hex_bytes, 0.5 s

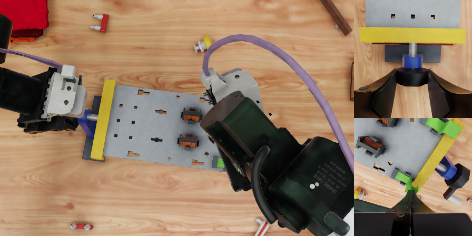R 94 599 82, -15 91 38, 92 -1 39, 0. L -184 645 167, 70 71 -8, -12 1 -99, 44. Camera 755, 0 97 24, 100 0 0

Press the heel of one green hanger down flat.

78F81485C7E37B07ECFFF800800800800800800FFF
